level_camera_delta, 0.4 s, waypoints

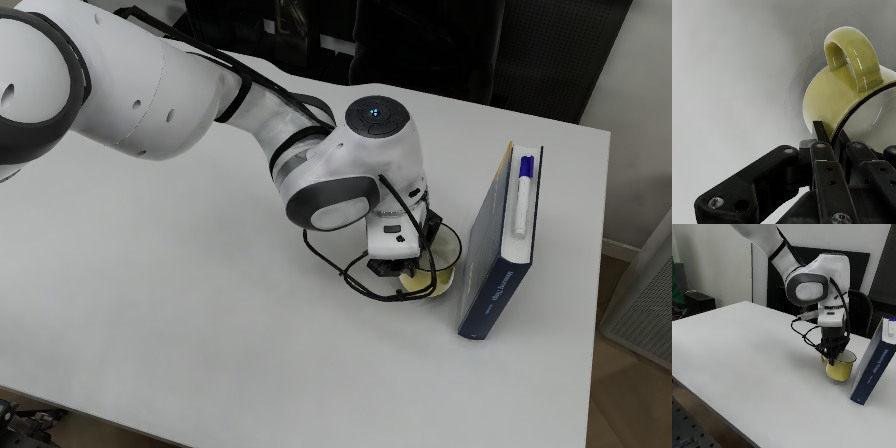R 115 846 506, 21 98 2, 74 -17 65, 9. Camera 931, 0 82 57, 100 0 0

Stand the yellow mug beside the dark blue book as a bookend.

R514510514504498502492
